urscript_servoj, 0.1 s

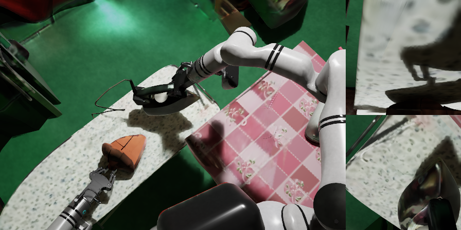R joints 59 73 -134 -67 -81 -56 -34, 458 -121 210, 24 42 -87, -88 48 -1, 26. L joints -19 -95 163 31 160 -60 -29, 328 170 50, 51 -75 -42, 83 56 0, 21. Camera 119 26 1038, 29 -13 -95, -41 -91 0
servoj([1.0294, 1.2819, -2.3358, -1.1717, -1.4075, -0.9707, -0.5949]) # right
rq_move(153) # right
servoj([-0.3295, -1.6568, 2.8415, 0.5399, 2.8005, -1.0437, -0.5005]) # left
rq_move(173) # left

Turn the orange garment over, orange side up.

rq_move(255) # right
servoj([-0.3159, -1.6397, 2.8455, 0.5732, 2.8016, -1.0096, -0.4958]) # left
rq_move(255) # left
